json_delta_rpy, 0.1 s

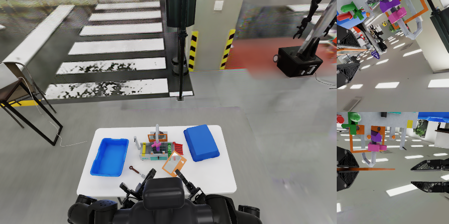R 317 -91 177, 69 59 41, -41 -14 90, 4. L 312 67 220, 74 -61 28, -52 -25 81, 27. Camera -77 -35 1304, 64 -1 -77, -5 -100 -2

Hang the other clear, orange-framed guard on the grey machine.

{"right": {"position": {"x": 11.3, "y": 16.5, "z": 11.7}, "rotation": {"roll": 0.0, "pitch": -2.1, "yaw": 3.9}, "grip": 0.00}, "left": {"rotation": {"roll": 0.2, "pitch": 0.0, "yaw": 0.0}, "grip": 0.25}}
